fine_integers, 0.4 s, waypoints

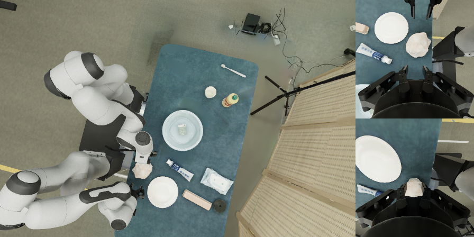R 293 -269 126, -3 30 -95, -100 -7 1, 44. L 291 -61 148, 1 -33 -94, -99 -10 2, 44. Camera 435 122 1437, -2 7 -100, 95 30 0
29274,-26859,12644,-21374,19927,3402,4408,29121,-6101,14821,21404,-19245,3408,4356

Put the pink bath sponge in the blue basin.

29347,-26664,12152,-21322,19863,3358,4422,27848,-8165,11904,21008,-19416,4014,4365
